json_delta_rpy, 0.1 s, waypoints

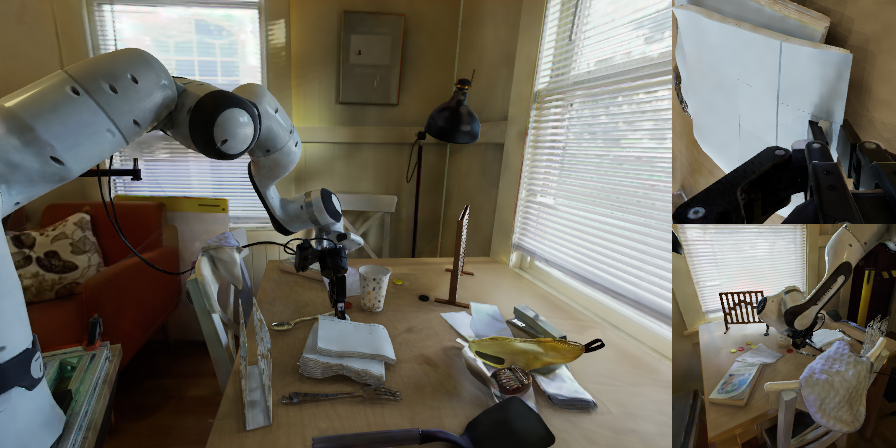R 576 163 28, -15 -69 -71, 14 69 -70, 13. Camera 263 -510 438, 39 89 -23, 92 -40 2

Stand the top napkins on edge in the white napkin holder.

{"arm": {"position": {"x": -8.4, "y": -17.2, "z": 65.5}, "rotation": {"roll": 11.6, "pitch": -4.7, "yaw": 5.6}, "grip": 0.00}}
